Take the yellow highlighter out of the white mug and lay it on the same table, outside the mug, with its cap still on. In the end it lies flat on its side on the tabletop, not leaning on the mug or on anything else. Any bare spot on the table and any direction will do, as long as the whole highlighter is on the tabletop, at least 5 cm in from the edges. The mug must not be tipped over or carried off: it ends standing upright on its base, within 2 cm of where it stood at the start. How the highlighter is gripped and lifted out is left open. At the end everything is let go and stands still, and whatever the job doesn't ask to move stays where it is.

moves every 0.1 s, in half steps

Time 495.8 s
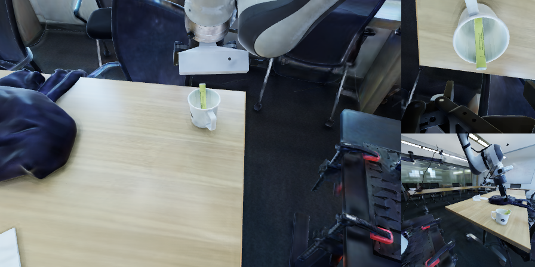C549 R503598389499592540400501496090e595474324

hold
hold
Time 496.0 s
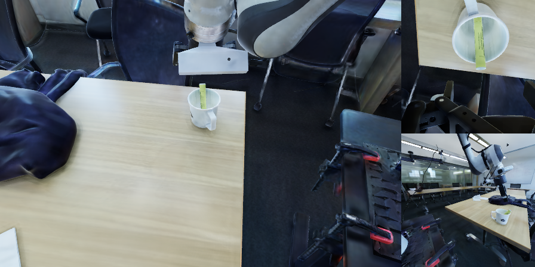C549 R503598389499591540400501496090e594474324

hold
hold
R502524508500496500460
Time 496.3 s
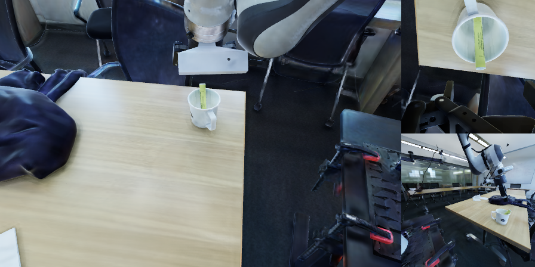C549 R503599389499591540400500496088e594474324

R502548516500494500460
R503548517500494500460
